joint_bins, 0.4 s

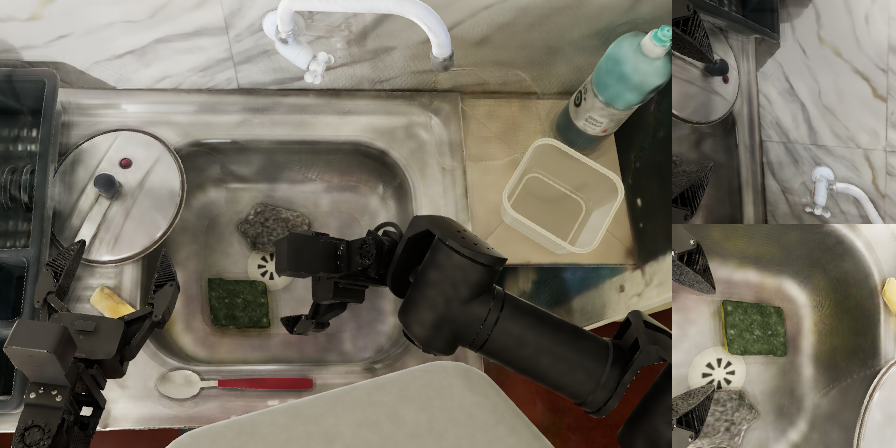R joints -32 -30 64 -106 -3 46 41, 350 53 78, 4 58 -81, 100 -2 4, 88. L joints 47 8 8 -148 10 25 -4, 369 232 269, 94 -13 -30, -14 -99 0, 92. Camera 150 15 992, 31 -5 -95, -2 -100 4

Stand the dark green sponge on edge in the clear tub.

145 136 118 143 129 107 120 241 128 128 128 128 128 128 128 255
